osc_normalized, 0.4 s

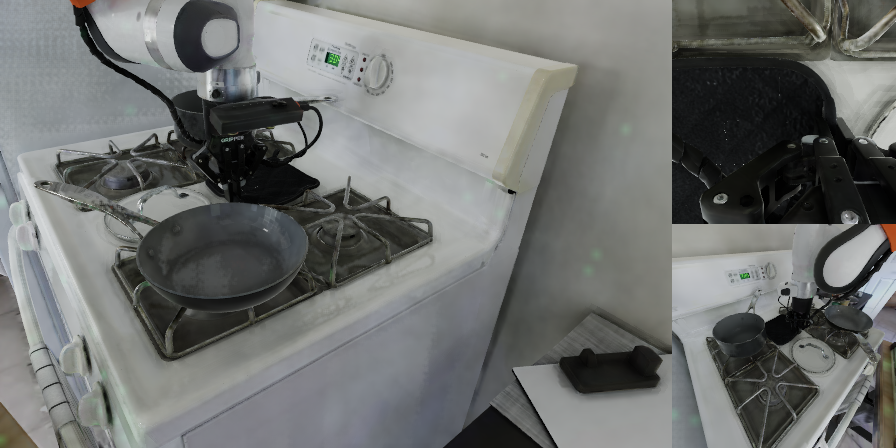R 520 96 28, -3 0 -100, -97 25 3, 9. Camera 68 -462 412, 68 50 -53, 62 -79 5

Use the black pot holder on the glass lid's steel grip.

[-0.002, -0.002, 0.000, 0.000, 0.000, 0.000, 1.00]
